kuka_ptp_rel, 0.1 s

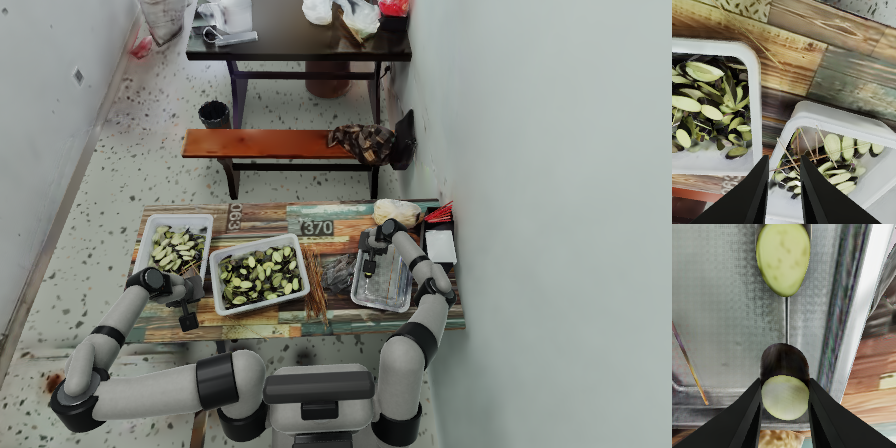R joints -47 27 -50 -60 -71 -46 -48, 535 -192 58, 18 -6 -98, 26 97 -1, 28. L joints -63 94 -69 -112 -58 -48 -32, 320 379 227, 18 4 -98, -27 96 0, 20. Camera -85 -16 1310, 51 -3 -86, -5 -100 1

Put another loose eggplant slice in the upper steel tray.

R: PTP_REL {A1 0.70, A2 -1.42, A3 1.12, A4 2.13, A5 -2.73, A6 -0.13, A7 1.74}
R: GRIP(23.4)
